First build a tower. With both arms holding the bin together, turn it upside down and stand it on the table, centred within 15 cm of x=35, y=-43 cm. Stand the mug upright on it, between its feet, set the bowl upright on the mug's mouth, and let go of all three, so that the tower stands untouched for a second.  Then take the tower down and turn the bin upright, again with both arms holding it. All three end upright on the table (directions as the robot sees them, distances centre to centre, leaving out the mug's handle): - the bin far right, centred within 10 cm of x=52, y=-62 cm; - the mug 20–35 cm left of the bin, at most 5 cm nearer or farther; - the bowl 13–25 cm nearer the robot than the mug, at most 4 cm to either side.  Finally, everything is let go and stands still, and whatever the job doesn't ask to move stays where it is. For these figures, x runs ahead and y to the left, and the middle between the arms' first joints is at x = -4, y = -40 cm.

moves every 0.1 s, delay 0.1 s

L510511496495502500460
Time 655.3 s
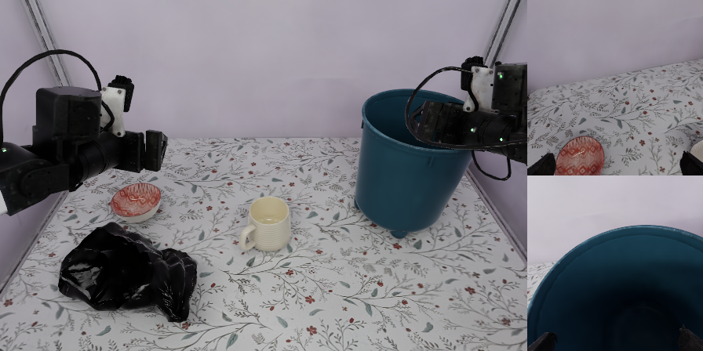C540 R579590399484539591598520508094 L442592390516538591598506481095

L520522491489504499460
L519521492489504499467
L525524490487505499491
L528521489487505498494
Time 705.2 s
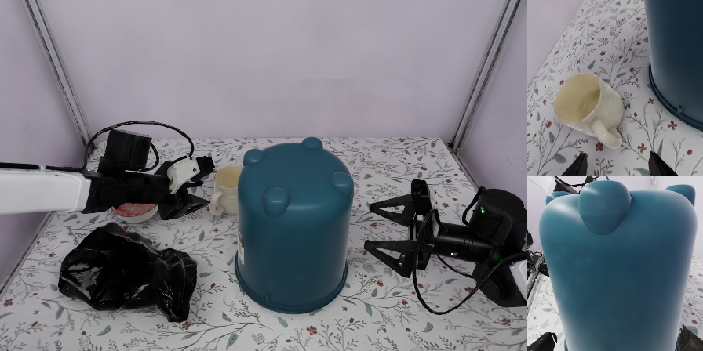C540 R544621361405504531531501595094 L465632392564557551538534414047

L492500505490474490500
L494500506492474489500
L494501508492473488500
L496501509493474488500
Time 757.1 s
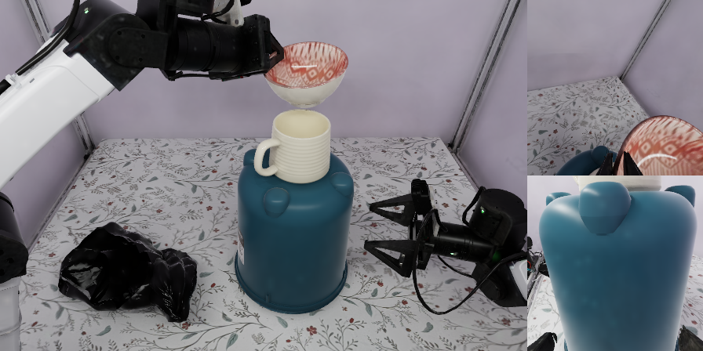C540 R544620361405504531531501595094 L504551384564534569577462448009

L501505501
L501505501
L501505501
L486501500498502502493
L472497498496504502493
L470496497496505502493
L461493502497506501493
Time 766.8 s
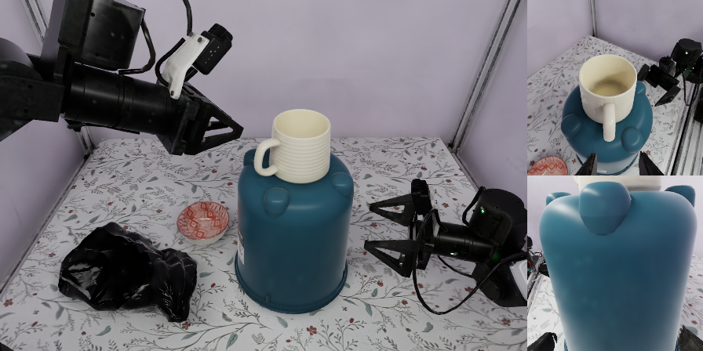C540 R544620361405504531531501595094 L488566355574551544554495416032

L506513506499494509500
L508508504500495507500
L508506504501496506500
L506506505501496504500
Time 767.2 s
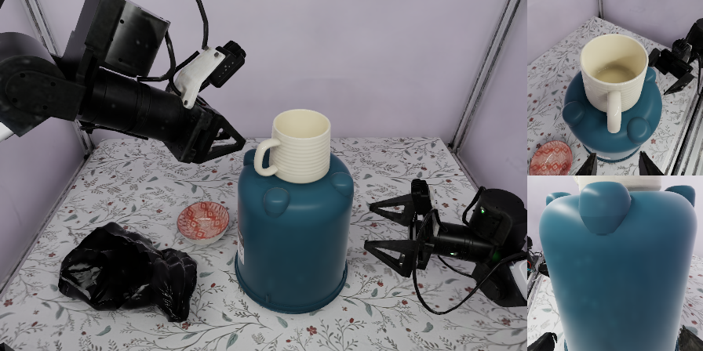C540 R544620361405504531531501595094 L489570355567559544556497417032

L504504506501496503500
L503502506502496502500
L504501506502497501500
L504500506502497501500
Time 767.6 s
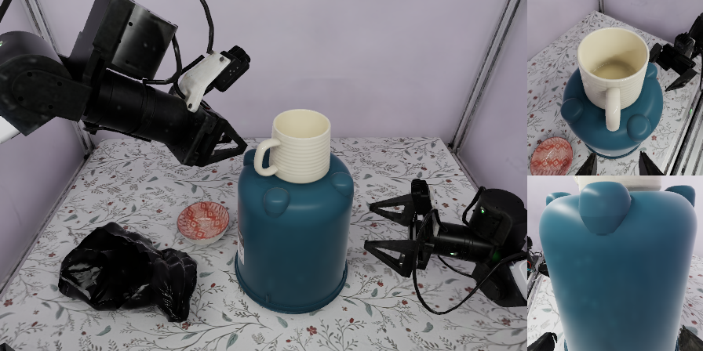C540 R544620361405504531531501595094 L489572355565561544557499418032

L504500506
L503499504
L502498502
L501497501
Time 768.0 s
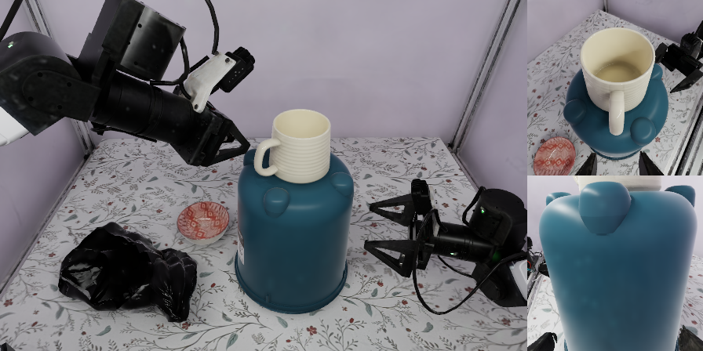C540 R544620361405504531531501595094 L490572356564562546559500419032

L501497500
hold
hold
hold
L508506505500500499514
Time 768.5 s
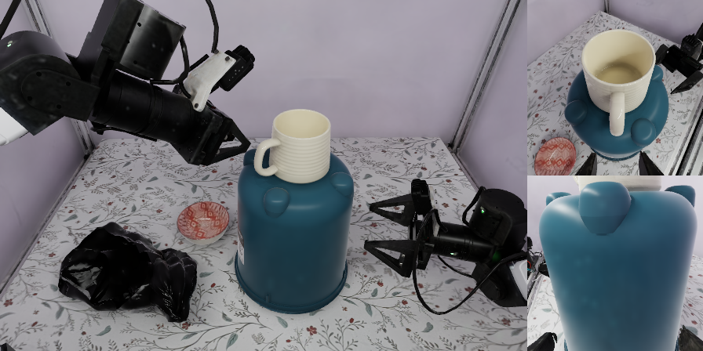C540 R544620361405504531531501595094 L490572356563561547559500419032

L514512509500500499514
L515513510500500500509
L516518510
L514520509
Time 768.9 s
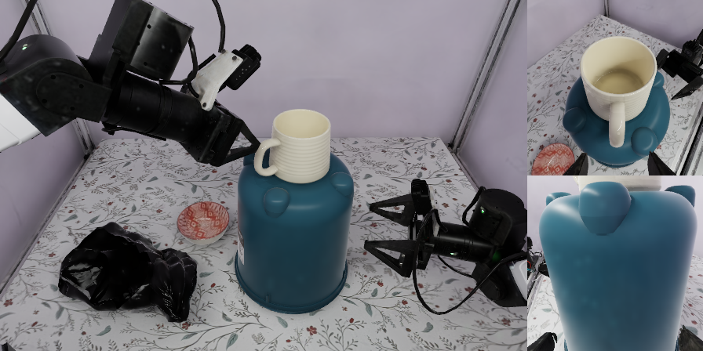C540 R544620361405504531531501595094 L493573358564560548559500420046

L513518509
L511517508
L510516507
L509515506
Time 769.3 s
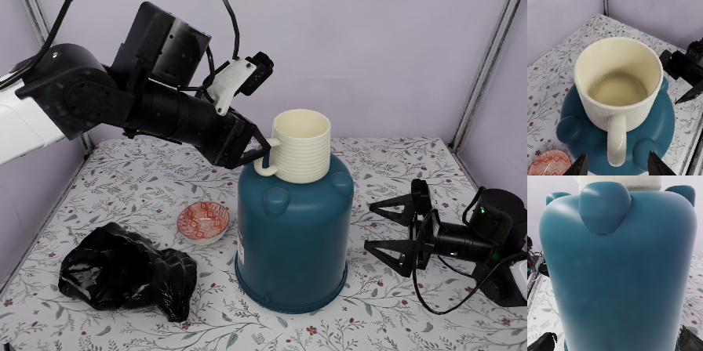C540 R544620361405504531531501595094 L497576361564560547559500419046

L508515505
L508515505
L507515505
L505514504
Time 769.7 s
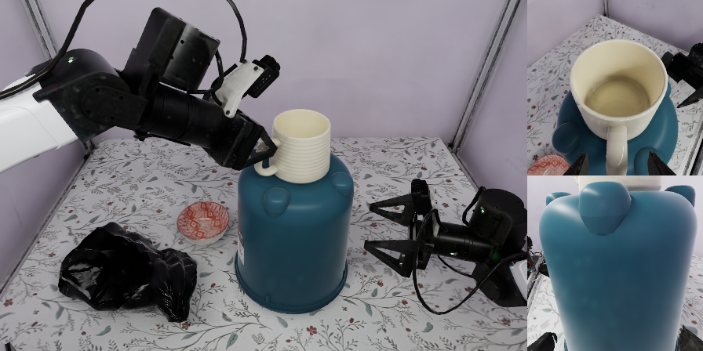C540 R544620361405504531531501595094 L499577362565560548559500419046

L503513502
L502511501
L501511501
L501511501
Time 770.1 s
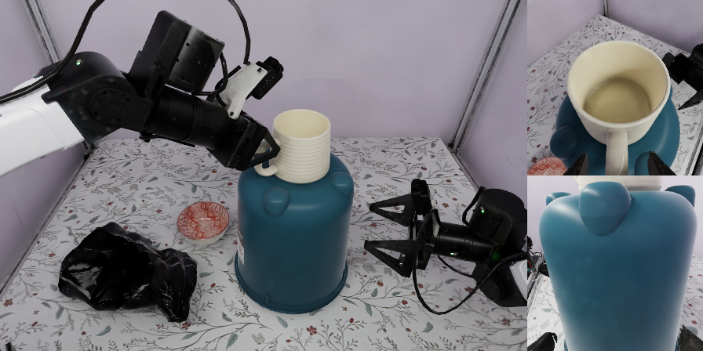C540 R544620361405504531531501595094 L500578363565560548559500419046

L501511501
L500510500
L500507500
L500503500
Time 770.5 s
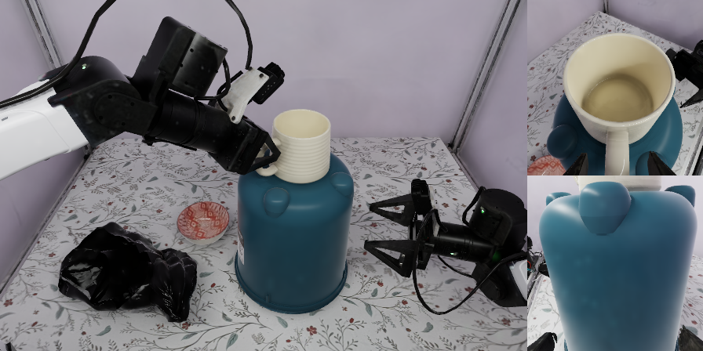C540 R544620361405504531531501595094 L500580363564561547559500419046

hold
hold
hold
hold
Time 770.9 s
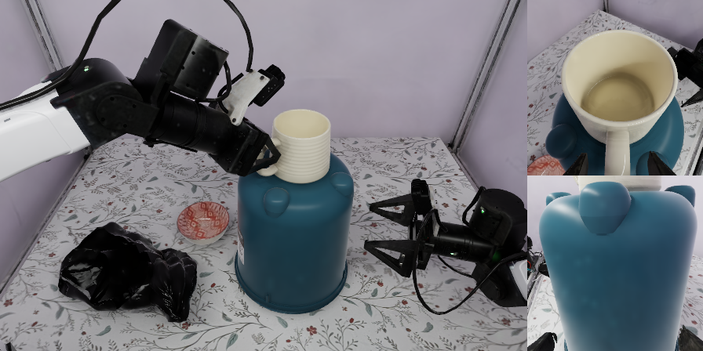C540 R544620361405504531531501595094 L500581363564561547559500419046

L500499500500501500460
L500499500500501500460
L500499500500501500471
L499499500500500500485
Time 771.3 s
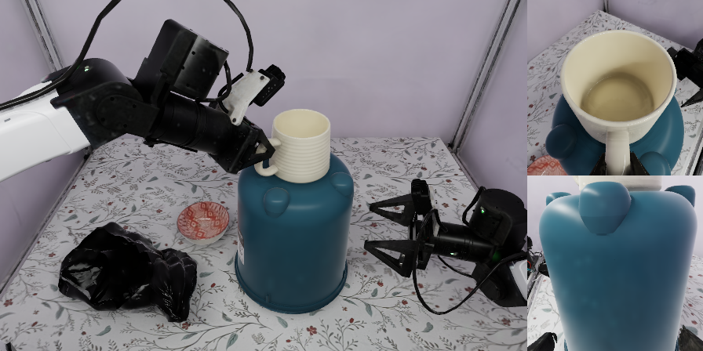C540 R544620361405504531531501595094 L500581363564561547559500419016

L499499500500500500485
L499499500500500500485
L499489500
L499479500
L499470500
L498461500
L497464499502500497490
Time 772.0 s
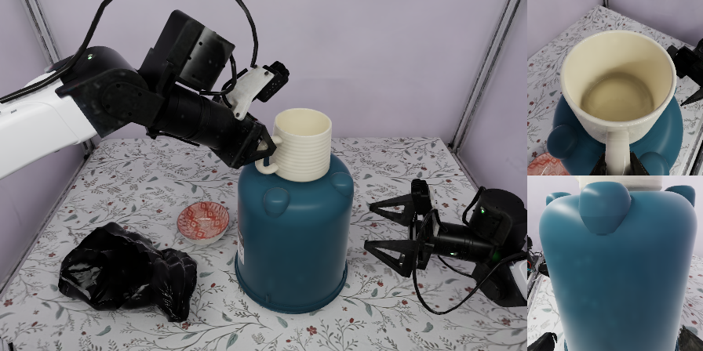C540 R544620361405504531531501595094 L500580363561565545559500419016

L497467498503500495490
L498470498504500493490
L499470500505500492490
L500470500506500491490
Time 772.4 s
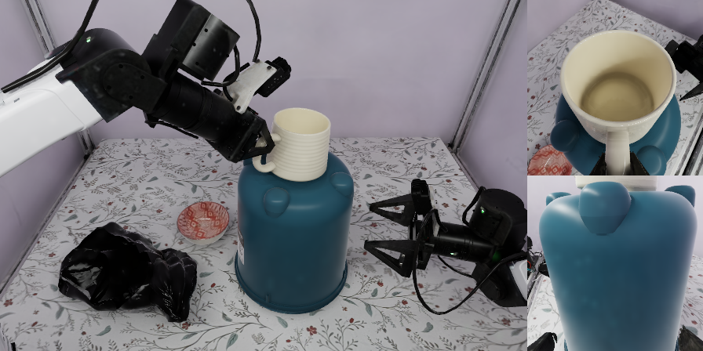C540 R544620361405504531531501595094 L500578363559568544559501420016

L501470501506500491490
L501470500506500491490
L501471501505500491490
L501473500505500492490
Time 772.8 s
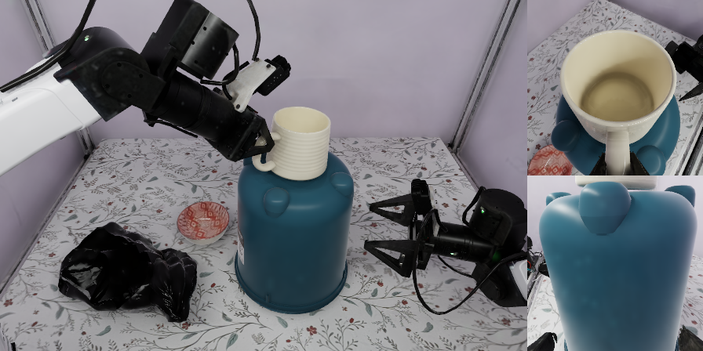C540 R544620361405504531531501595094 L500577363559567544559501420016

L501478500504500493490
L500484499503501495490
L499489499502500497490
L500494499
